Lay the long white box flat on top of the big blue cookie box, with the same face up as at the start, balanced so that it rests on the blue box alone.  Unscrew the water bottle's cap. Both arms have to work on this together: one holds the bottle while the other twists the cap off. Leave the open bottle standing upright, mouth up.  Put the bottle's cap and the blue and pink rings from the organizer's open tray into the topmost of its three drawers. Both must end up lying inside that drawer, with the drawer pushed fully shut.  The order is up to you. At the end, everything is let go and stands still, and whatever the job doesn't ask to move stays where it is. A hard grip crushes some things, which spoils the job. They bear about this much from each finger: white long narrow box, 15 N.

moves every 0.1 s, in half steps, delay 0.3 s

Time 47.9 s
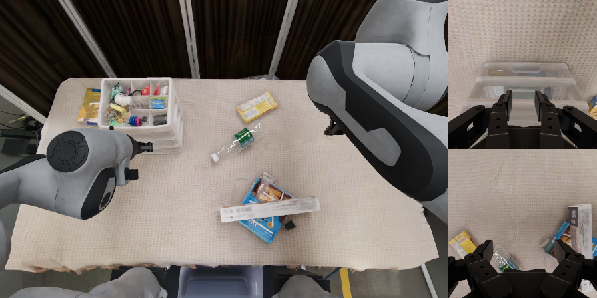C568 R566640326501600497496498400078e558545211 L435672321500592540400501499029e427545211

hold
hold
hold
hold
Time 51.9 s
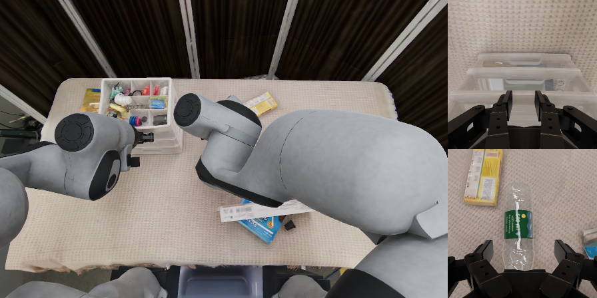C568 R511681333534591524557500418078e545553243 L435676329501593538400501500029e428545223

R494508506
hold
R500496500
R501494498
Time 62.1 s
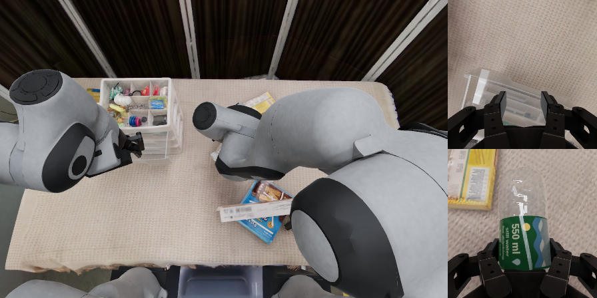C568 R516702341532592522556500417058e545563259 L436654307500600504407502462044e420549193

R474456471485510543490 L498476561496440499500
R472460469484510545490 L498480561496440499500
R470464470484512545490 L498486561496440499500
R467464470484510545490 L497492558496440499500
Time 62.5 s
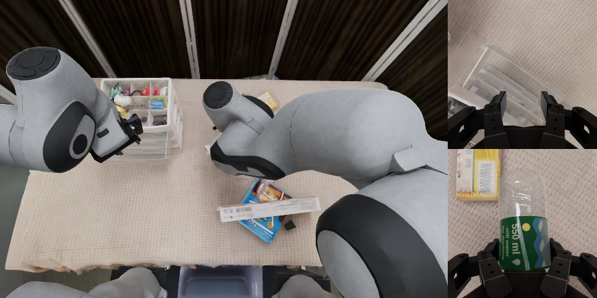C568 R511694340514598515551505414058e549558254 L436650313500600504421502438044e423547199

R466464472485510543490 L497498558496438499500
R466464472485510543490 L497500558496438499500
R466464472485512543490 L499500559496440499500
R465470469484510545490 L499500559497440498500
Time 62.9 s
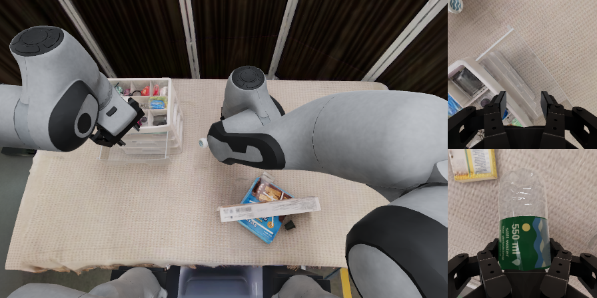C568 R506688337489599505543509410058e554556251 L436648320500600503441502419044e426546205

R465478469483510544490 L499500559497440498500
R464486468481510543490 L499500559497440498500
R461494472480510544490 L499500559497440498500
R456500473480508547490 L498498547497456498500
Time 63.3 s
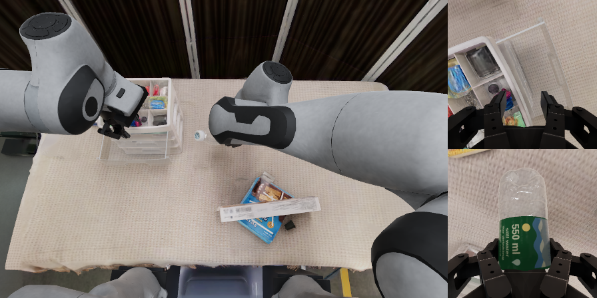C568 R500683335464593500533512406058e559555249 L437649326499600502466501406044e429545213

R452504475481508550490 L499498533498472499500
R448506477479508553490 L497496522498482499500
R446506480478508555490 L497494515498488499500
R448504484480508552490 L497492512498490499500
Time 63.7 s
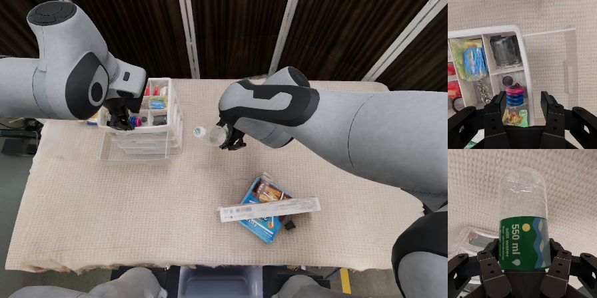C568 R496680331444583496523511403058e563555249 L437650332500600501489501401044e431545219

R450502488482508548490 L497492512498490499500
R454498493485506543490 L498494511500492500500
R462494496490504532490 L499498509
R464492500492502530490 L501502506
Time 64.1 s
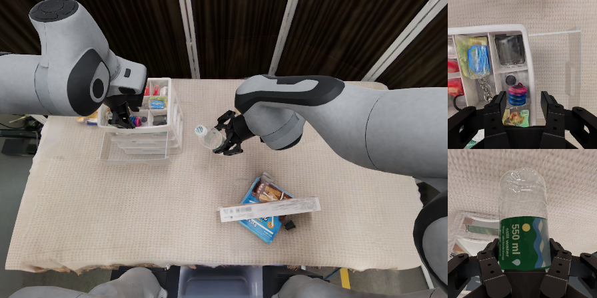C568 R491681328427567493515506401058e571559254 L437649333500600500493500400044e431545221

R464488500492502530490
R462488499490504532490
R462488499491504535490
R467490502494502527490
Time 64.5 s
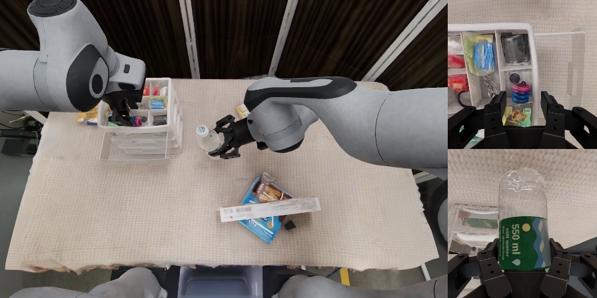C568 R488682326418556493511503401058e578563258 L436649335500600500495500400044e432545222

R475492505495500521490
R478490507497500515490
R480488508498500513490
R481486507499498512490
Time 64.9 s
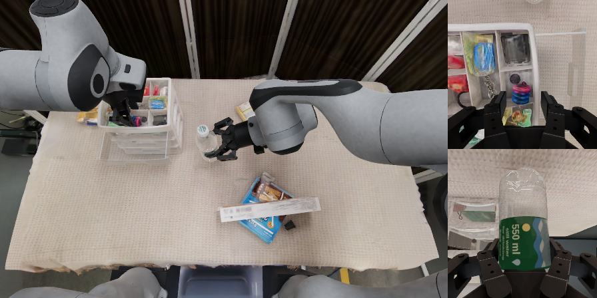C568 R485682325412548493508500400058e581567261 L437649335500600500496500400044e432545222

R484488506501498510490
R487492505500498507490
R492496504498500506490
R496500502
